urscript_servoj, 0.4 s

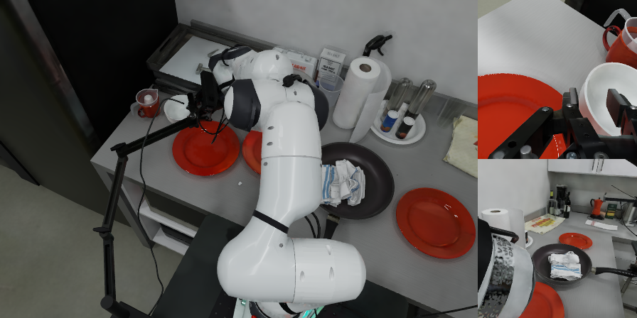R joints 22 65 14 -78 59 132 35, 530 522 128, -28 75 -60, 84 50 23, 36. Camera -210 11 1162, 50 21 -84, 40 -92 0
servoj([0.3858, 1.1328, 0.2384, -1.3667, 1.0254, 2.3081, 0.6107])
rq_move(151)

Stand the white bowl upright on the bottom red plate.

servoj([0.4684, 1.3534, 0.2415, -1.1203, 1.0307, 2.3562, 0.6500])
rq_move(152)
